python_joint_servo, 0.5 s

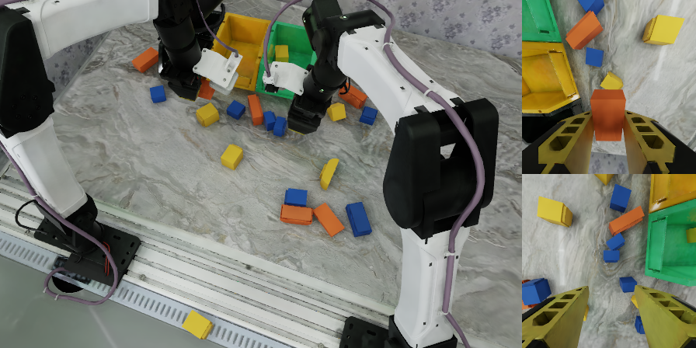R joints 35 125 109 -62 -12 -59, 368 -7 96, 5 28 -96, 99 8 7, 59. L joints -17 103 84 -65 0 74, 342 209 116, 9 -2 -100, -100 0 -9, 31. Camera -73 -84 704, 41 15 -90, 34 -94 0
right.servo_j([0.613, 2.180, 1.898, -1.078, -0.208, -1.032])
right.gripper.move(0.059)
left.servo_j([-0.302, 1.800, 1.470, -1.134, -0.003, 1.299])
left.gripper.move(0.031)

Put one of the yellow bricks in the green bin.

right.servo_j([0.622, 2.226, 1.937, -1.126, -0.250, -1.008])
right.gripper.move(0.060)
left.servo_j([0.005, 2.157, 1.962, -1.108, 0.178, 1.493])
left.gripper.move(0.018)
